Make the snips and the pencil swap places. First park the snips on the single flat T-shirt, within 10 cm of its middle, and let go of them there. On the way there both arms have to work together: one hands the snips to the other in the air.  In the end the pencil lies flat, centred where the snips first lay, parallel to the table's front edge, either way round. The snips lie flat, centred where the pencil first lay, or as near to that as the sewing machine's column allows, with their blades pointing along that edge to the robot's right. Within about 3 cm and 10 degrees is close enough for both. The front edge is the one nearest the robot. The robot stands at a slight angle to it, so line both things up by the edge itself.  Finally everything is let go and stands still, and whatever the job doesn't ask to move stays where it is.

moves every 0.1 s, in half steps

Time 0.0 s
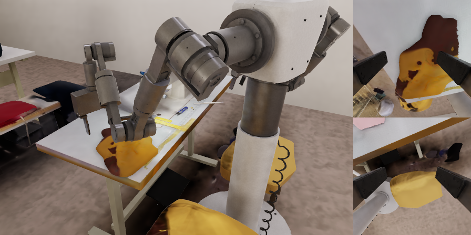C530 R589652610481597518572501569094e645636574 L420646480499600503572499569094e455621435

R487500495500492502500e498500500
R447500485503472505500e491498506 L497496503
R401500463504446509500e482496510 L497496503
R366498437506426515500e474494512
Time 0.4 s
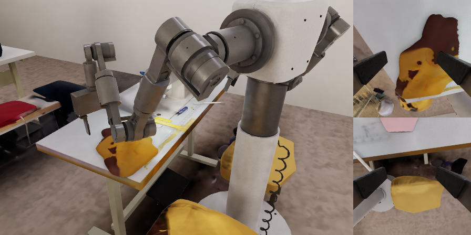C530 R573652604471595513548502588094e642635575 L420646480499600503572499569094e455621435

R347496406505414521500e470492513
R344494376502408524500e469490515
R356488357500408527500e467488518
R379486349499416529500e469490515
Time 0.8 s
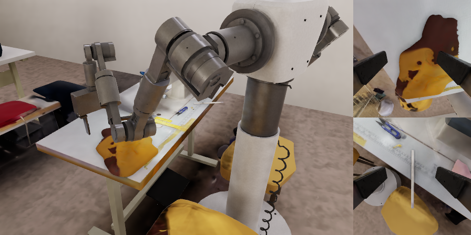C530 R540650575452587486478503598094e636634577 L420646480499600503572499569094e455621435

R407484355496428528500e475490514
R432484376493442524500e477490516
R456488408494460518500e482490512
R478494450496478509500e490494509
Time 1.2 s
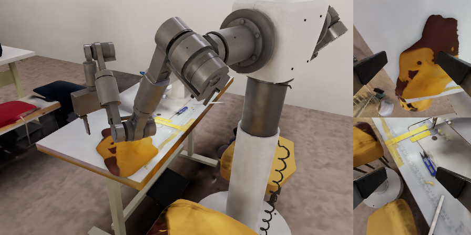C530 R527648550448577463441500581094e631632579 L420646480499600503572499569094e455621435

R493498487499492502500e495496505
hold
R499500506
R499500506
R499502506
R501502504
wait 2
R486506503e494498499
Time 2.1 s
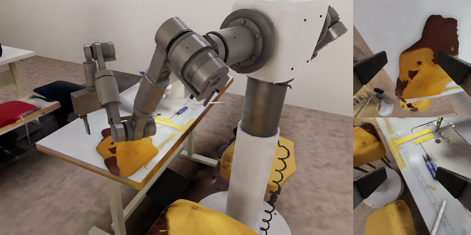C530 R526647549449577461440500580094e630632579 L420646480499600503572499569094e455621435

R458522512e479496497
R429540523e464492494
R418552527e457490493
R430552524e459490493
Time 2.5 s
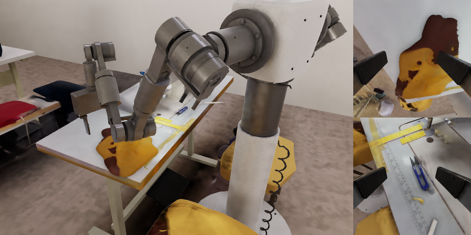C530 R512656554449576461440500580094e623630579 L420646480499600503572499569094e455621435

R457534516e474494496
R483512506e489498498
R496502501
hold
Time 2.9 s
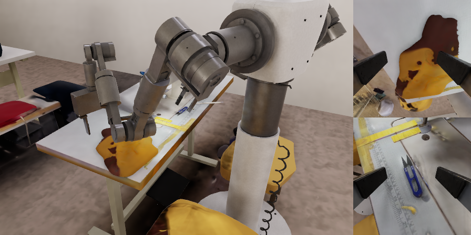C530 R508659555449577461440500580094e620629578 L420646480499600503572499569094e455621435

hold
hold
R500502500500500500460
R500504500500500500460
R500506500500500500476
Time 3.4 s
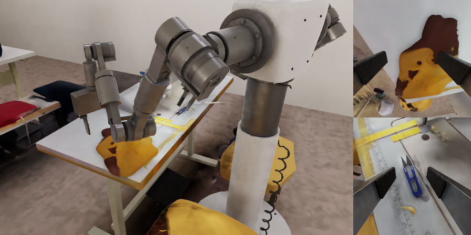C530 R508660555448576461440500580056e620629578 L420646480499600503572499569094e455621435

R500506500500500500491
R500504500
hold
R500504500
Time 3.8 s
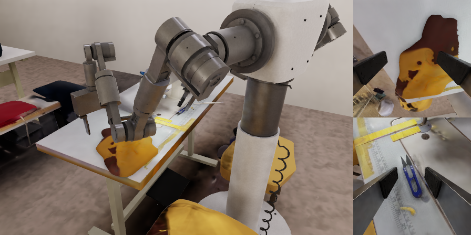C530 R508660555448576461440500580050e620630578 L420646480499600503572499569094e455621435

R500506500
R500506500
R500506500
R500504500
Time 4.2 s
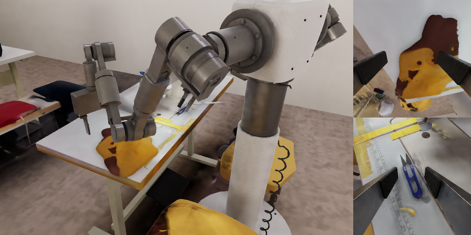C530 R507661555448576461440500580050e621630578 L420646480499600503572499569094e455621435

R500504500
R500506500
R500506500
R500506500
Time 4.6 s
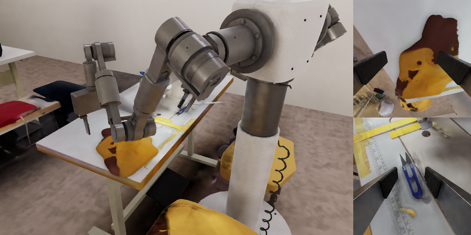C530 R507662555448576461440500580050e621630578 L420646480499600503572499569094e455621435

R500506500
R500504500
R500504500
R500506500
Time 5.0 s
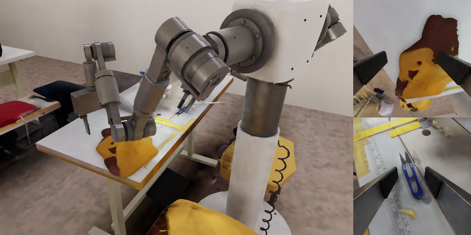C530 R507663555448576461440500580050e621630577 L420646480499600503572499569094e455621435

R500506500
R500500500
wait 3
R500500500
R500496500
R500496500500500500460
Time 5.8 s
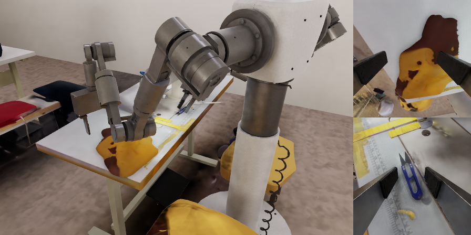C530 R507663555448576461440499580040e621630577 L420646480499600503572499569094e455621435

R500500500500500500460
R500500500500500500471
R500500500500500500480
R500500500500500500480
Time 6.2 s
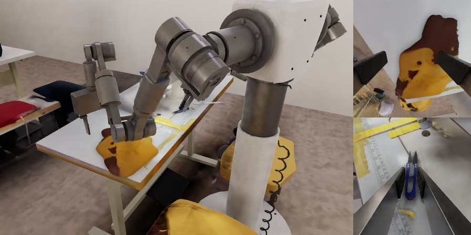C530 R507663555448576461440499580021e621630577 L420646480499600503572499569094e455621435

R500500500500500500480
R500494500
R500488500
R513476501
R525466500
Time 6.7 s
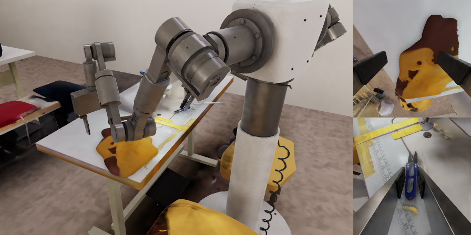C530 R509660555449577462439499580021e621630578 L420646480499600503572499569094e455621435

R533462501
R535460500
R520476499
R504494501
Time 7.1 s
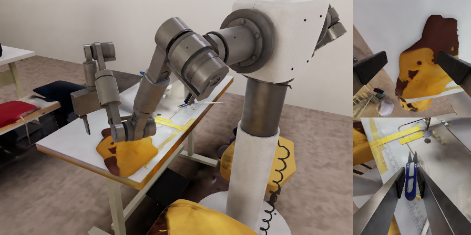C530 R514653555448577462440499580021e623630580 L420646480499600503572499569094e455621435

hold
hold
R497500495e500500498
R489502478498504499490e492500494
R476502458495508497490e483502488
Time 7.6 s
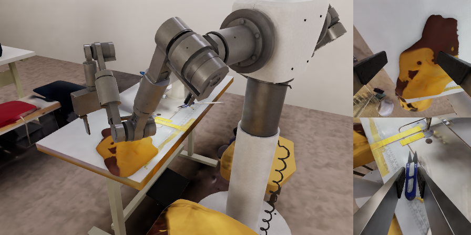C530 R513654552449577461442502581021e622630579 L420646480499600503572499569094e455621435

R465500438493510497490e474500484
R457498422493514497490e468500479
R454498408493514497490e464498476
R456494397492514500490e461498472
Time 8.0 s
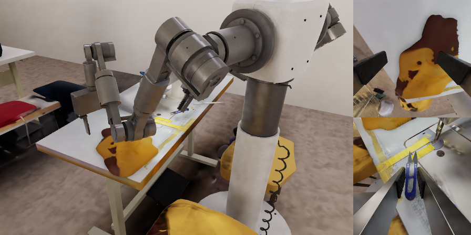C530 R504653534446575463451508587021e615629574 L420646480499600503572499569094e455621435

R458492391490514500490e460496470
R461488386488512501490e458494471
R468486386488512501490e460494470
R476486395488510503490e463494474
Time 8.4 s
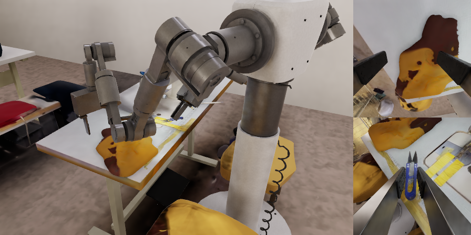C530 R496651510442572461461517590021e607628568 L420646480499600503572499569094e455621435

R482484406490506502490e468492477
R488486421492506502490e473492480
R492490438492504502490e480496484
R496494464e490498490
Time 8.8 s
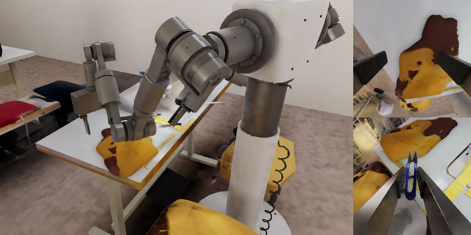C530 R494648494440569459464522591021e602627565 L420646480499600503572499569094e455621435

R497496488e495498497
hold
hold
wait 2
L503502503500504500500e500500498
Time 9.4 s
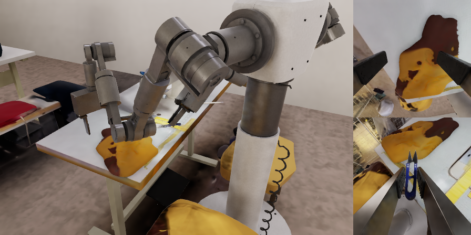C530 R494648493440569459464522591021e602627564 L420646480499600503573499569094e455621435

L511504512503516497500e497500497
L521506522507532494500e494500493
L533508529508546492500e491500490
L545508535510556490500e489498486
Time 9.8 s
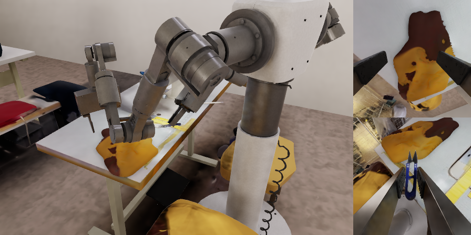C530 R494648493440569459464522591021e602627564 L426647485505600508589492545094e454621433

L558508536513566487500e486498485
L570508535517574484500e486498483
L581506532518576481500e485498481
L592500526522576480500e485498479
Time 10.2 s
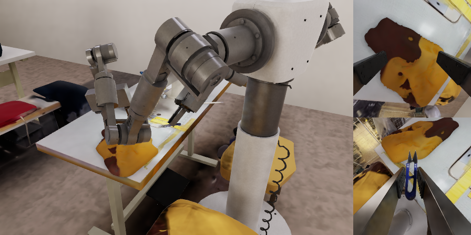C530 R494648493440569459464522591020e602627564 L442649493524596513597478487094e451620430

L599496518526576480500e487500478
L600492508526574478500e487498478
L600486499525570476500e485496481
L597480492527564475500e488496482
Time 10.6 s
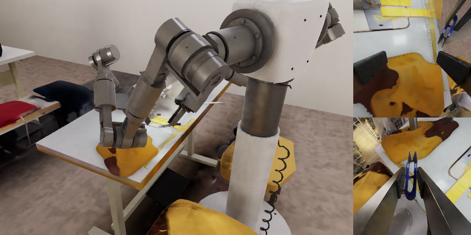C530 R494648493440569459464522591020e602627564 L464646495548587512569472433094e448620425

L588478488525554476500e488498482
L574478485522546479500e489496486
L560480484518536481500e491498488
L542484488513524487500e494498491
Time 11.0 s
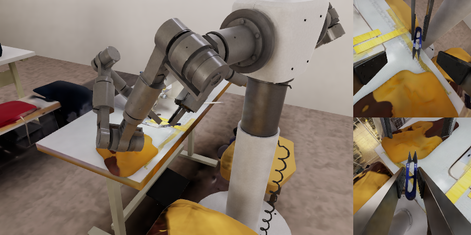C530 R494648493440569459464522591020e602627564 L479641492564577508539476411094e446619422

L525490492508514492500e497500495
L509496496503506497500e500500498
hold
hold
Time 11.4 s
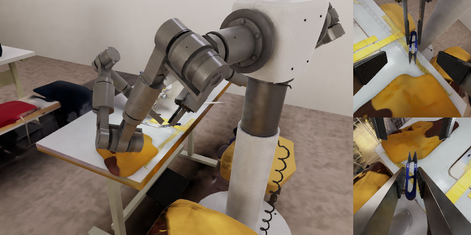C530 R494648493440569459464522591020e602627564 L481641491566575507535478409094e446620421

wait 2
L515518501e512510499
L546552502500506498500e534530496
L553556500500508498500e538532495
L527528500e520516497
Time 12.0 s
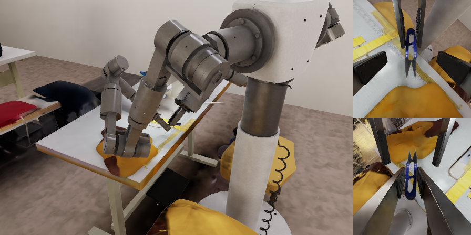C530 R494648493440569459464522591020e602627564 L489649491567574504531477408094e451624421

L504506501
hold
hold
hold
L500500500500500500460
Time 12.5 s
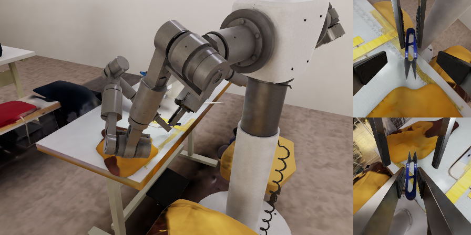C530 R494648493440569459464522591020e602627564 L489649491567574504531477408084e451624421

L500500500500500500460
L500500500500498500460
L500500500500500500460
L500500500500500500460
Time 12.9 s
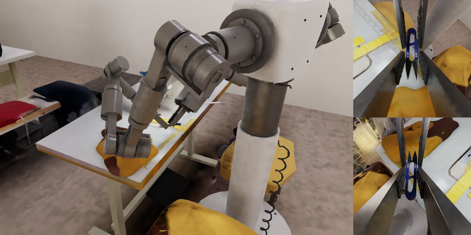C530 R494648493440569459464522591020e602627564 L489649491567574504531477408024e451624421

L500500498500500500475
L500500500500500500478
L500500500500500500478
L500500500500500500478
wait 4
R500500500500500500535
R500500500500500500535
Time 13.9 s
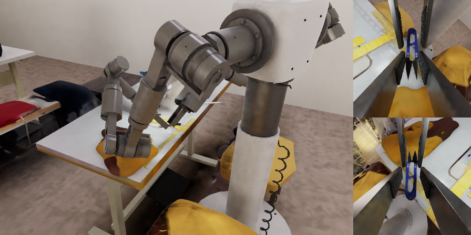C530 R494648493440569459464522591043e602627564 L489649491567574504531477408023e451624421

R500500500500500500522
hold
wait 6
L489502496e499500494
L462510488504498499490e497502480
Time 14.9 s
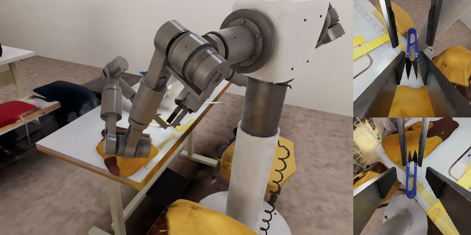C530 R494648493440569459464522591055e602627564 L487650491567574505531479407023e451624419

L429518477510496498490e495504460
L403522463514494497490e494504446
L387524448516492498490e494504438
L385524436516490500490e493502436
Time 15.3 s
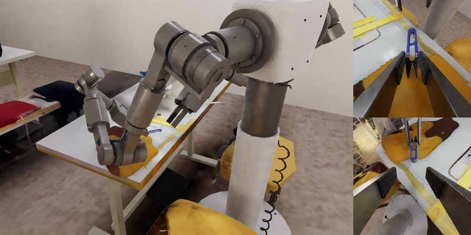C530 R494648493440569459464522591055e602627564 L465654482567572517535489407023e450625409

L392520431516492500490e494500440
L407516433515494503490e496498448
L430510446511494504490e497498460
L459506466506496501490e500498475
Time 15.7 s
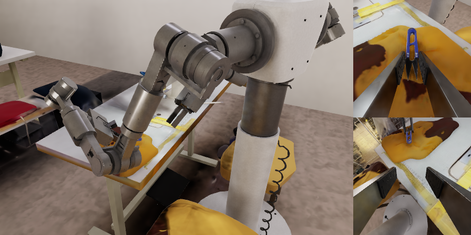C530 R494648493440569459464522591055e602627564 L447657469565571527539499408023e449625399

L485502487e500500490
hold
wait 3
L500502500
L500504500
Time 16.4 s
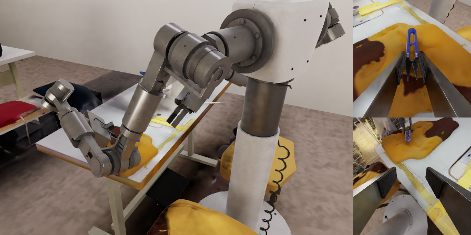C530 R494648493440569459464522591055e602627564 L446658468565571527539500408023e449625398

L500504500
L500504500
L500506500
hold
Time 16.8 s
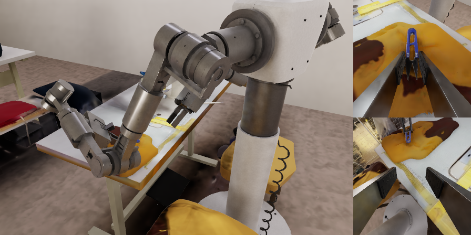C530 R494648493440569459464522591055e602627564 L446658468565571527539500408023e449625397

hold
L500504500
L500506500
L500506500
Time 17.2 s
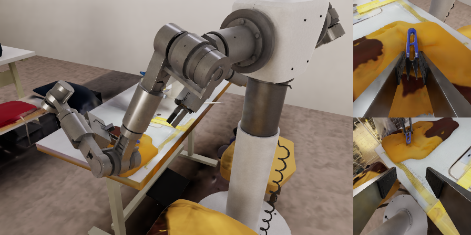C530 R494648493440569459464522591055e602627564 L446659468565571527539500408023e449625397

L500504500
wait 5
L500496500
L500494500
L500496500500500500522
